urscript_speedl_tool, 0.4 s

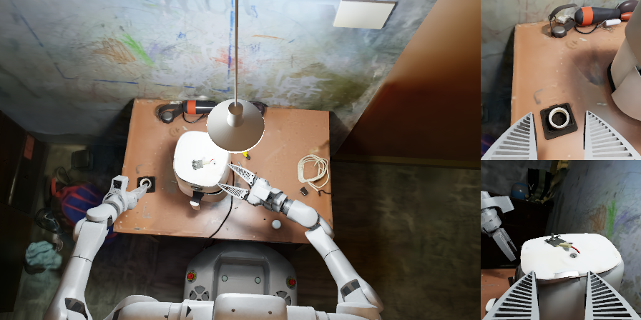R -32 1348 410, -85 17 50, 46 -23 86, 69. L -391 1476 410, 12 80 59, 98 0 -20, 67. Camera 1616, 1 94 33, 100 -2 0

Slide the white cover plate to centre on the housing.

speedl(in_tool([-0.002, 0.000, -0.099, 0.00, 0.00, 0.00]), a=5) # right
rq_move(107) # right
speedl(in_tool([0.000, 0.000, 0.000, 0.00, 0.00, 0.00]), a=5) # left
rq_move(110) # left
